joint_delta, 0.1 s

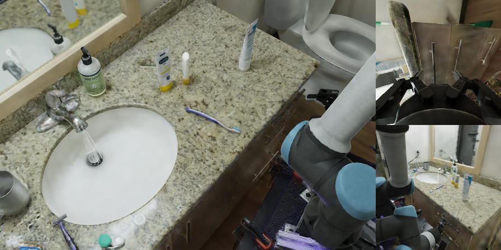R joints -293 -62 138 -118 -41 -47, 198 -354 -73, 88 14 -45, -46 7 -89, 85. Camera 144 503 921, 31 -48 -82, -84 -54 0

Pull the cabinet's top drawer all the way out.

R518536526393532545500
